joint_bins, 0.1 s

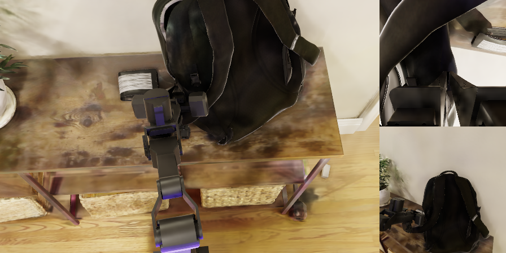R joints 4 94 46 19 18 175, 453 -22 447, 85 -25 -46, 16 96 -23, 4. Camera -124 -3 1530, 40 -4 -92, -10 -100 0

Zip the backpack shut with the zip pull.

127 125 124 129 126 127 0
